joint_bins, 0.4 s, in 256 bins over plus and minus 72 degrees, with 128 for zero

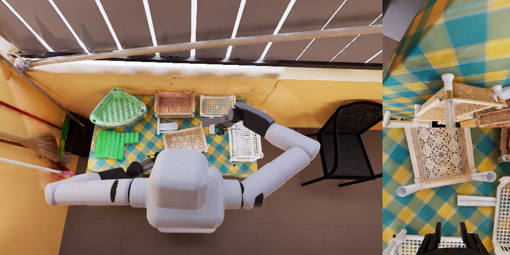R joints 91 57 -114 -107 30 36 49, 359 -175 189, -1 21 -98, 100 4 0, 31. L joints 10 76 57 -124 143 -7 -12, 211 134 105, 46 -55 -70, 77 64 0, 16. Camera 7 -9 1309, 31 -1 -95, 2 -100 1

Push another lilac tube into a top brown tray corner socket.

128 128 128 128 128 128 128 115 128 129 128 126 128 127 126 96
